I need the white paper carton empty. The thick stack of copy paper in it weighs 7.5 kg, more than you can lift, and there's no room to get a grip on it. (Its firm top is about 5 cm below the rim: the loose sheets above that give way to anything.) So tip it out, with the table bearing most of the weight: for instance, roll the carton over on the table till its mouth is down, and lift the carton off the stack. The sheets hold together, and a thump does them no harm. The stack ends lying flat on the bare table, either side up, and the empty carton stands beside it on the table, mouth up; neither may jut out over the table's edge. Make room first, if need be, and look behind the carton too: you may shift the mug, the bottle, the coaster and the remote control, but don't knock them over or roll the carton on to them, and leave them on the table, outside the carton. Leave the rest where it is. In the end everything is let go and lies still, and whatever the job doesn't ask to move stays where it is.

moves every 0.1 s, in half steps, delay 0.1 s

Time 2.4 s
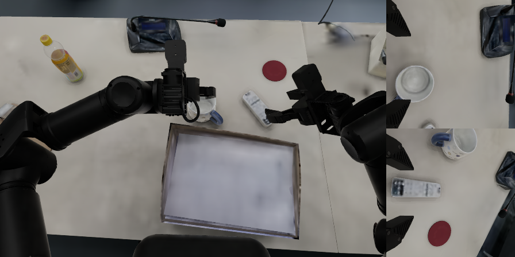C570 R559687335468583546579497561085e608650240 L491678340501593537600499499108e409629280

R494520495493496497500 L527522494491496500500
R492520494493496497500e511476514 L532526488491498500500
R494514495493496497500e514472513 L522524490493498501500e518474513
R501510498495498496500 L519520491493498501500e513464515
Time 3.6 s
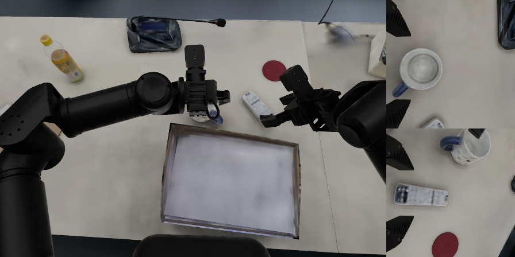C570 R556694333468588536575500566085e612642245 L500686337499596527600500503108e418620286

Re509480504 L503502497e502474505
R506498501 L499496502
hold
hold
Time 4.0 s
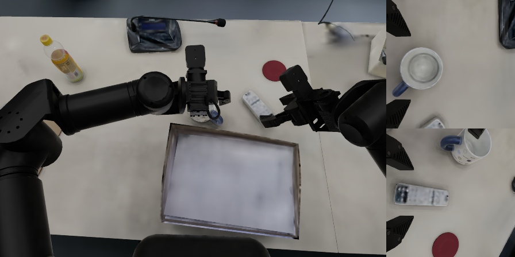C570 R556694333469588536575500566085e613640245 L501687337499596526600500503108e419617286

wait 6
R498508505498502499500 L499508506
R495518511498504499500 L500518511
R487534518500510500500 L496536518
R485546524500514500500e478518514 L497550521e515498505
R486536511497508501500e493500510 L495534511e511488505
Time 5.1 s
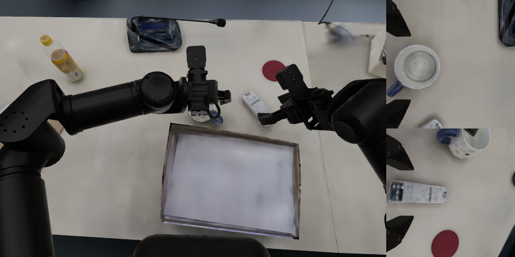C570 R555698337471588538579499562085e610642247 L501692339500596526600499503108e420618286

R493530510498506499500 L492526512
R494528517500506500500 L496528514
R489532510497504501500 L496532509
R493528506e499494506 L496530505
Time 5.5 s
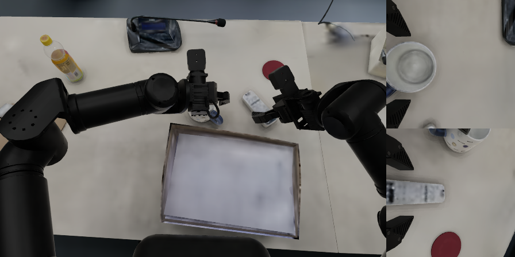C570 R553704339473588539581500558085e608644249 L501697342499596527600500503108e422617287

R492522507e504488506 L498526505
R501518507 L496524505
R500516504 L498520505
R498514505 L498518504
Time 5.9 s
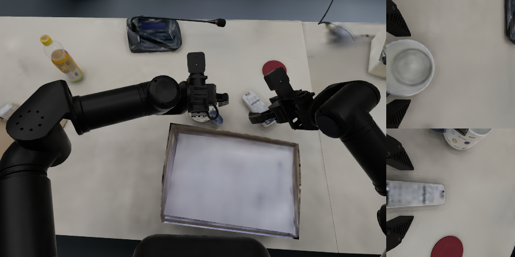C570 R552708341473588538582500558085e608643250 L501702343499596526600500503108e424619287

R496514505 L498516504
R496514505 L497518503
R498512504e503492503 L497516503
R497506503e505490502 L497510501
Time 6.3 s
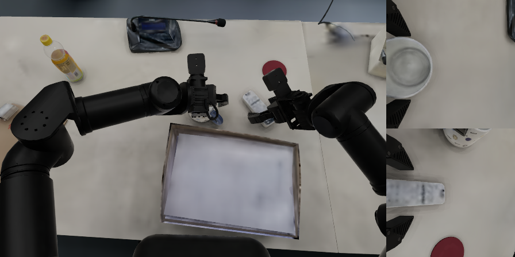C570 R551711342473588538582500558085e607643250 L501705344499596526600500503108e424620287

R504502502 L498504499
hold
hold
hold
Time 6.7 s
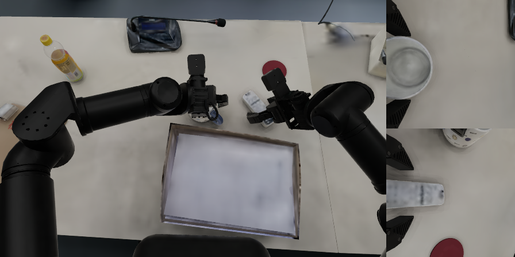C570 R551711342473588538582500558085e608642251 L501705343499596526600500503108e425621287

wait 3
R500500500500502500460 L499500502500500500472
R500500500500502500460 L499500502500500500472
R498500499500500500460 L499500502500498500476
R499502497500500500475 L500500500500500500487
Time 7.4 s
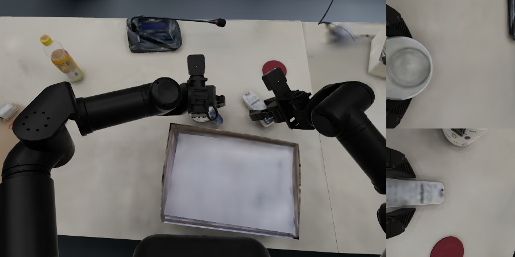C570 R551711342473588539582500557054e608642251 L501705344499596526600500503094e425621287

R499502497500500500486 L500500500500500500487
R499502497500500500486 L500500500500500500487
R499502497500500500486
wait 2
R500494500 L500492500
R500484500 L500482500
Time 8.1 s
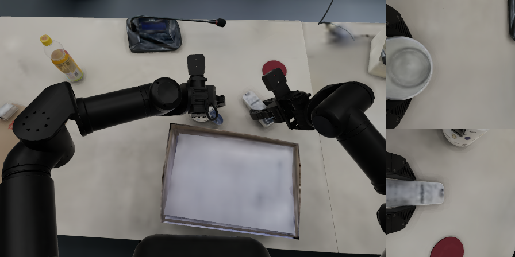C570 R551711342473588539582500557049e608642251 L500705343499596526600500503094e424621287

R504462500 L497460503
R507440508 L496440509
R537444515504504500490 L472448523503496499490
R562462513504506500490 L449466530501494498490
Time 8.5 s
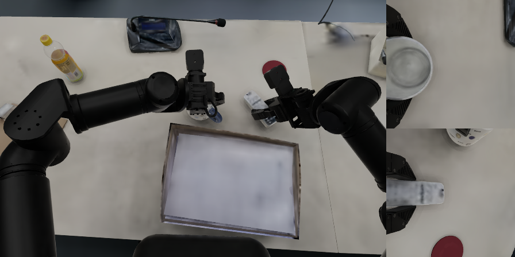C570 R552705340473589537582501557049e609640251 L499699344498597525600501504094e422618287

R558478509503506499490e534462483 L451482526501494498490
R558488507503506499490e532464482 L452486529503494499490
R567492506 L447490531503494499490
R582494508503508499490 L433492538503490499490
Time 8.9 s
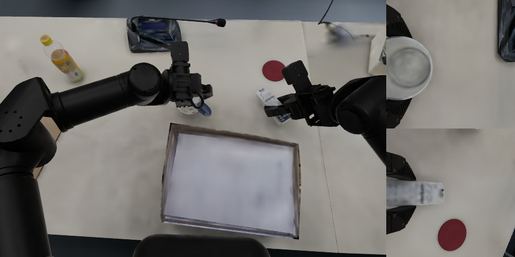C570 R563702341474588539584501555049e615634247 L488697348498597525600500507094e416616286

R553498504501506498490 L456494524502494501490
R551498503501506498490 L459494523502496501490
R561494506 L448492527501494498490
R583496505501508498490 L427492540502490501490
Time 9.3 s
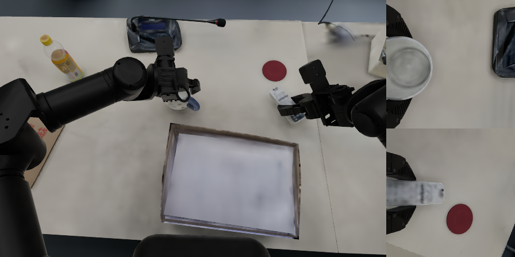C570 R574702341475588540586501552049e619630243 L478697352497597525599500511094e412615284

R554496502501506498490 L455492526
R551496503501504498490 L461492524503496499490
R563494507502506501490 L447494529501494498490
R583496505501508498490 L425494539502490501490
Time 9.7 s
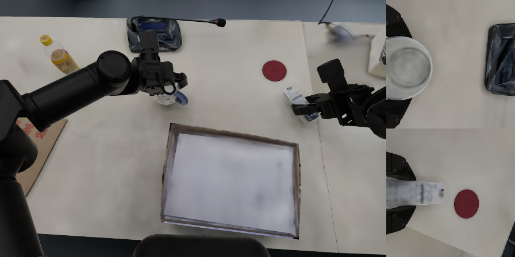C570 R586702341476588540587501549049e622627240 L468697357496597525599500515094e408614283

R554498502 L455492526502494501490
R551496503503506499490 L459492523503494499490
R562496504502506501490 L447492529501494498490e489508495
R582498502501508498490e507494485 L426492537502492501490e490508493
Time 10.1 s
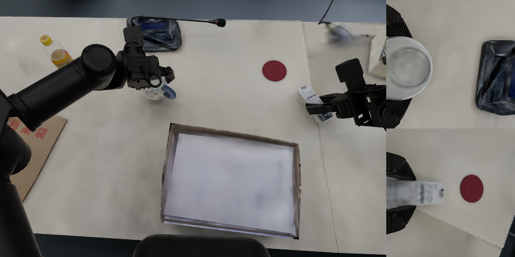C570 R598702342478588541589501546049e624624237 L457696362495597525598500519094e406614281

R553496504 L456494524501494498490
R549494504503504499490 L461496522501494498490
R563494507503504499490 L448496527501494498490
R582494504501508498490 L432494535502492501490
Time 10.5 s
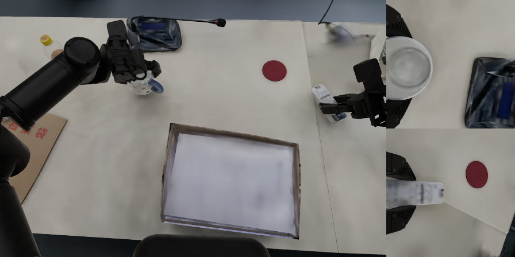C570 R609702342479588542590501543049e625623235 L446697367494597524597500523094e404615281

R551496503 L455492526502494501490
R550492505501506498490 L458492525502494501490
R563492507 L452492529501494498490
R576492506503506499490 L436492535502492501490
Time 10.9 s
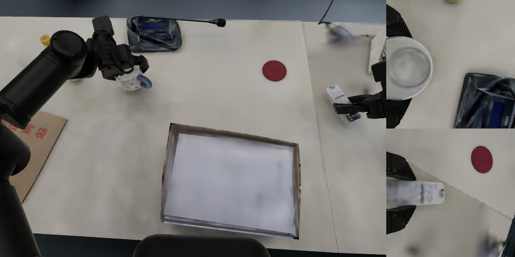C570 R619702341481589542592501540049e625622234 L437697371493597524596500527094e405614281

R552492506503506499490 L455492526502494501490
R537506506 L475506517
R528516506503502499490 L480518515503498499490
R527522503 L476522513
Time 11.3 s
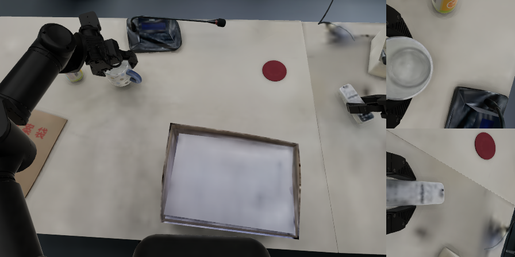C570 R631703342482588543593500538049e625622234 L427698376492597525595500530094e409614283

R521520503500502500490 L482520510500496500490
R516514503 L490510508
R506508505 L496512505
R503506508 L500512504
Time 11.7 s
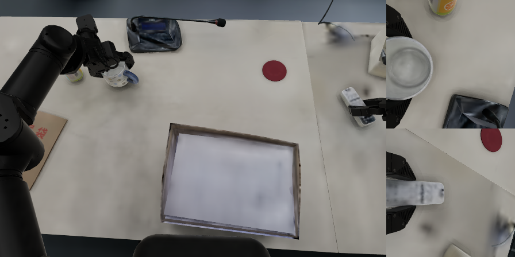C570 R634708341483589543593501536049e625624235 L423702377492597524595500532094e412616284

R501508507 L504514502
R501512503 L503512503
R501508503 L501510503
R503506503 L504506502
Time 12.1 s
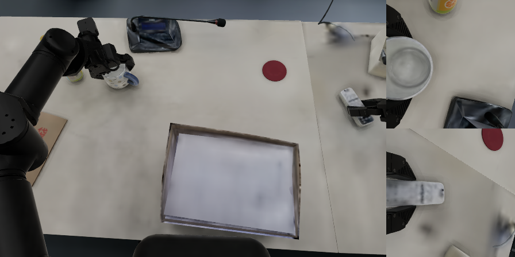C570 R634710342483588543593501537049e624625236 L423705377492597524595500533094e413617284

R502504505 L503504503
R500502504 L505502504
L504502502
L504502500
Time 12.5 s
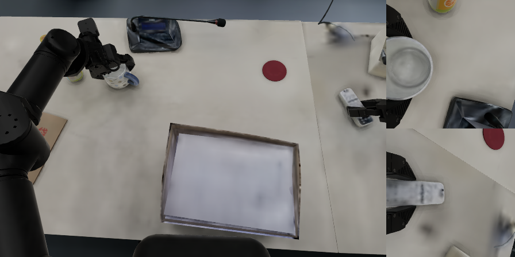C570 R634711342483588544593500536049e624625236 L423705378492597525594500533094e413617284

L504502500
L504502500
L504502500
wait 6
R500500500500502500527 L503502499500500500514
R500500500500502500527 L503502499500500500514
R500498500500500500522 L499500497500500500512
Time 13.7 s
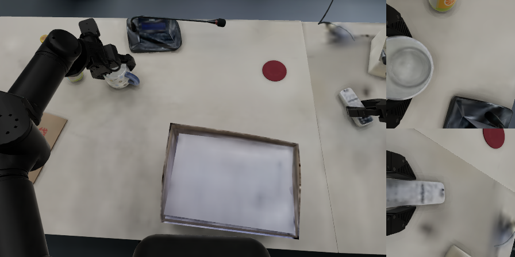C570 R635711342483588544593500536059e624625236 L423706378492597525595500532098e414617284

R499496502502500501509 L495494502500500500507
R501496503 L492494503
L494494504
hold
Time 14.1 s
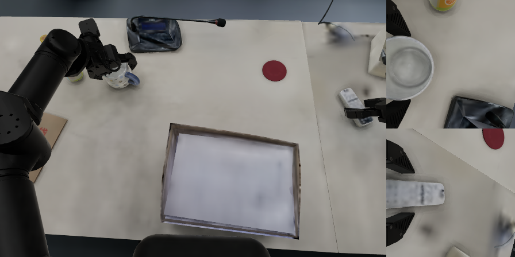C570 R634711342483588544593500536075e624625236 L423706378492597524595500532108e414617284

hold
R503486493 L496500500
R506472487 L496500500
R509450480500496496500 L499492497
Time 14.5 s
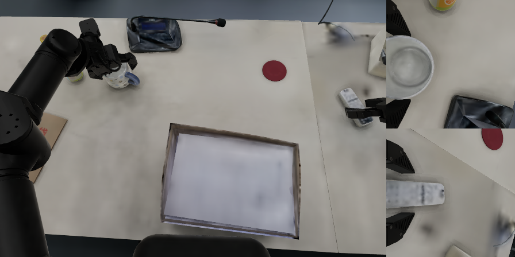C570 R635709341483588544593500536075e625624235 L423706378492597525595500532108e414617284

R508438477501490494500 L502482496
R507452485502492496500 L505484498
R501452494502484490500 L508466493
R491440496503472484500 L508446486
